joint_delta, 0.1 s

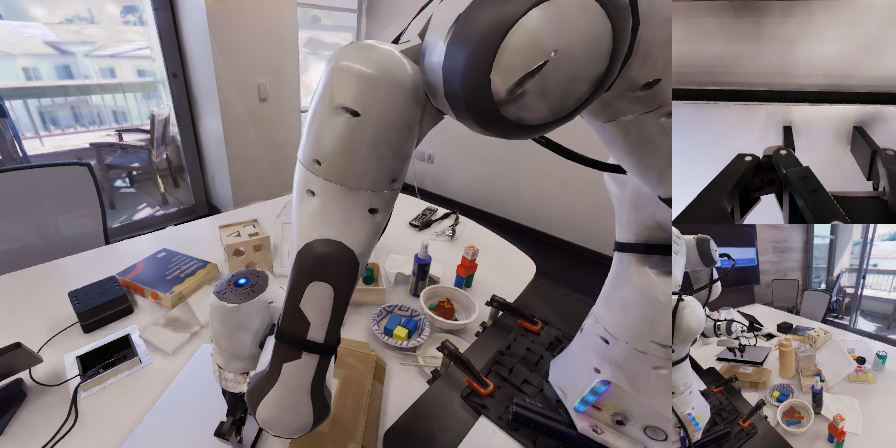R joints 51 52 -5 -116 6 174 9, 413 411 55, 11 5 -99, -54 84 -2, 46. Camera 44 530 667, 65 -60 -48, -67 -74 1

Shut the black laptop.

R485533514525505524500499
